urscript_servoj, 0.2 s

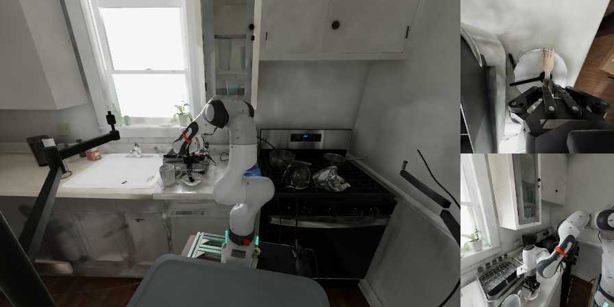R joints 17 14 29 -124 -11 137 -55, 388 403 57, 0 0 -100, -94 -34 0, 12. Camera -655 -66 705, 90 17 -39, 18 -98 0
servoj([0.3042, 0.2501, 0.5076, -2.1708, -0.1984, 2.3867, -0.9592])
rq_move(222)

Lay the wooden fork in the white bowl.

rq_move(180)
